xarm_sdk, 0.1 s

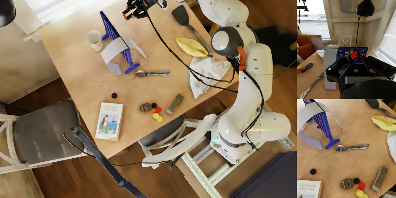R 754 60 261, 5 99 -16, 100 -5 0, 31. Camera 161 366 1236, 19 -13 -97, -60 -80 -1
arm.set_servo_cartesian([754.4, 60.2, 260.9, 179.4, -80.6, 87.9])
arm.set_gripper_position(295)

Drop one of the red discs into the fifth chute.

arm.set_servo_cartesian([755.4, 58.0, 274.0, 181.2, -81.9, 86.6])
arm.set_gripper_position(0)
